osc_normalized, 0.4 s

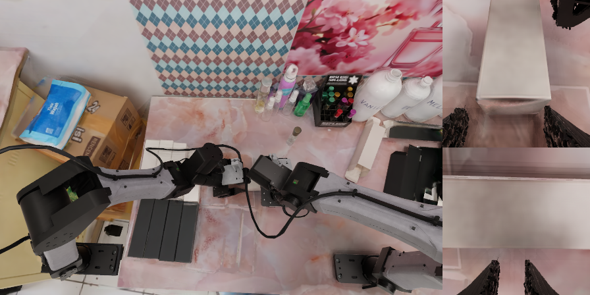R 186 -140 45, 12 0 -99, 3 -100 0, 22. L 230 -48 21, 4 -80 -60, -100 -6 1, 58. Camera 63 2 728, 36 2 -93, 3 -100 -1

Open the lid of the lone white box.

[0.001, -0.002, -0.047, -0.004, 0.001, 0.003, 0.74, 0.004, 0.001, -0.005, 0.005, -0.008, 0.011, -0.06]
